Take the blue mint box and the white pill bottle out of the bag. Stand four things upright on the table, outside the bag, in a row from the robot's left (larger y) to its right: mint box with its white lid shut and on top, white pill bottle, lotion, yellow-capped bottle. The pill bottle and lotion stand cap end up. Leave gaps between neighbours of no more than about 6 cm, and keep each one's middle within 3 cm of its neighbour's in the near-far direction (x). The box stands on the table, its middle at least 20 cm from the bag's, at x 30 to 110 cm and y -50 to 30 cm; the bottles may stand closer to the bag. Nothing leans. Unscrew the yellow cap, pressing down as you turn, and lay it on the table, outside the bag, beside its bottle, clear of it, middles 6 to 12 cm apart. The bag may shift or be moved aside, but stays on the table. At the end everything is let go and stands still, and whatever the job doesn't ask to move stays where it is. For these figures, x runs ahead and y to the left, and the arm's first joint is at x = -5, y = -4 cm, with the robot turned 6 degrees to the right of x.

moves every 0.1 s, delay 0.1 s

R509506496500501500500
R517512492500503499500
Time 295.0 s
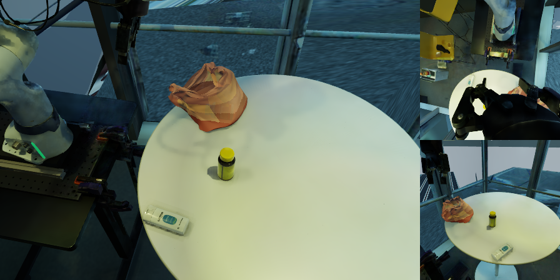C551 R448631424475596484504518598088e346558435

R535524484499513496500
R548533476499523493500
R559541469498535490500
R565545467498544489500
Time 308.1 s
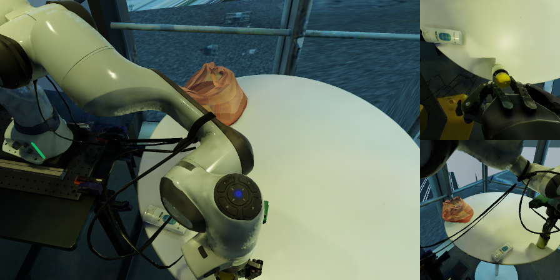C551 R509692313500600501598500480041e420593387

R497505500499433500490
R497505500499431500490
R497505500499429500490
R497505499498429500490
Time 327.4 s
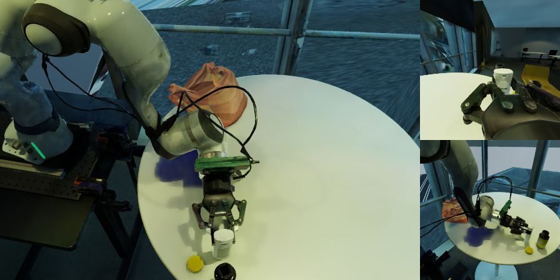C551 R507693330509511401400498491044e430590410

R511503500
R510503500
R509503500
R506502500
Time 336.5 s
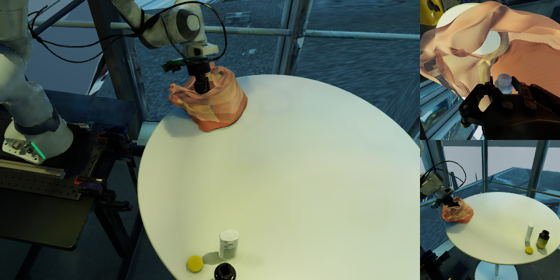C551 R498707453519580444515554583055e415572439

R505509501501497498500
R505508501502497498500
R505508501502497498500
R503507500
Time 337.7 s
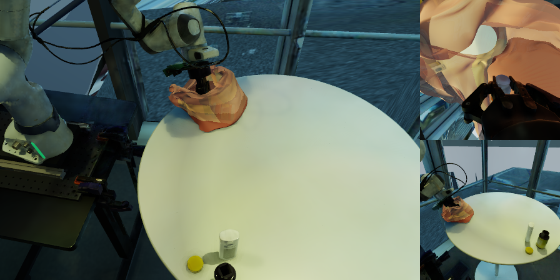C551 R499709453522581446514553584040e416573439

R499498500
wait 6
R490492505
R481485510
R463473520
R448462528
R446444528
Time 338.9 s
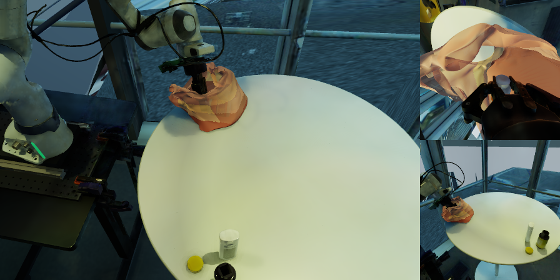C551 R493706459522582447513551585040e409569440

R449430522
R463417507494497502490
R475411495492493505490
R489420476489489509490
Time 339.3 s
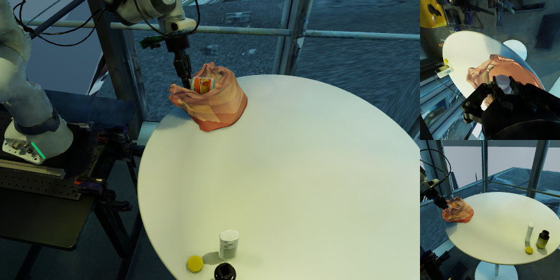C551 R482689466522581447513552585040e395561441

R498433462487486512490
R508454441483481518490
R515471425480478523490
R522485412477475528490
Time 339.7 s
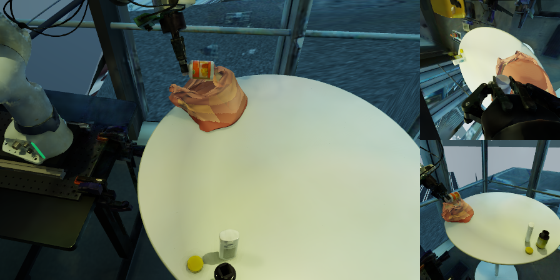C551 R482669456523577440495563578040e380557439

R527493406475473531490
R528498405475474533490
R529500407474474535490
R531503409475476536490
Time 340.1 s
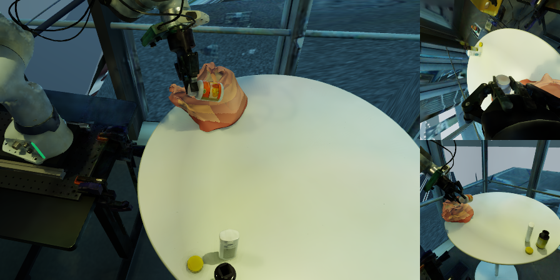C551 R489666424520566427453571552040e382557435

R532505410475477537490
R535505410475479539490
R538506410476481540490
R541508410476483540490
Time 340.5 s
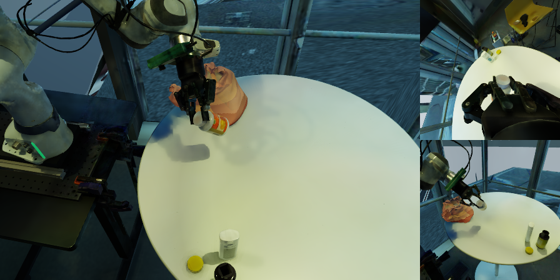C551 R494667399516555418424560525040e390559431

R542510409477484541490
R542517410478487540490
R542523410479489539490
R539536420482492532490
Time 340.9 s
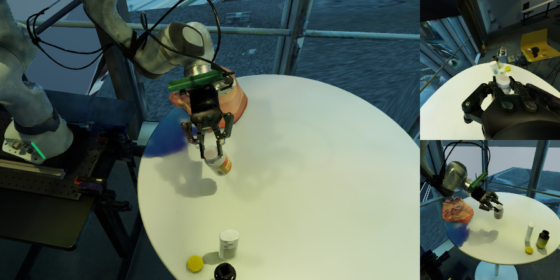C551 R503670369511540409403524498040e404565424

R536549429486494526490
R529556450490497517490
R523558466493498511490
R520549481495499506490
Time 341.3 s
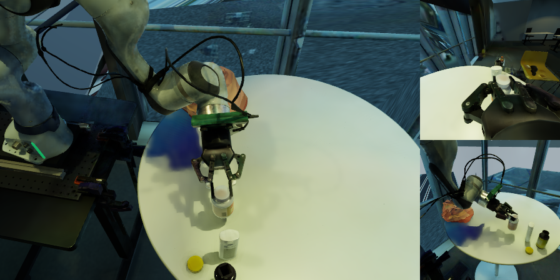C551 R507682353509534406400504492040e417574419

R517538489496500503490
R515521492497500501490
R513510493497500499490
R511504494
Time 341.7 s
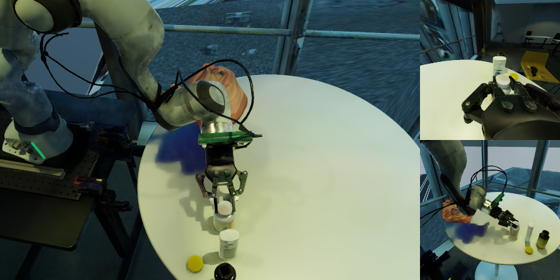C551 R509693350508533406400499491040e424581417

R509504495
R509504495
R509504495
R508504495
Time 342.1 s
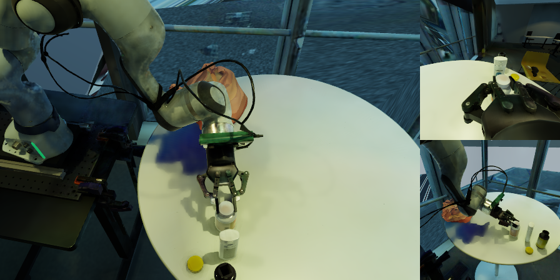C551 R510693350509533406400500491040e425582417

R505504496
R503504498
R500503500
R499503501
